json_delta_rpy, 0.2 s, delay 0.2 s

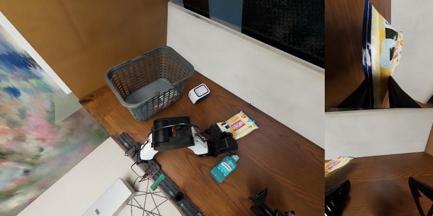R 242 -268 181, 99 -7 -8, -7 -100 -2, 97. L 399 -11 95, 88 -13 -45, 43 -12 89, 26. Camera -44 64 819, 38 36 -85, 69 -72 0

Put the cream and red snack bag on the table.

{"left": {"position": {"x": 0.3, "y": -0.6, "z": -8.8}, "rotation": {"roll": 0.1, "pitch": 0.3, "yaw": 0.1}, "grip": 0.00}}
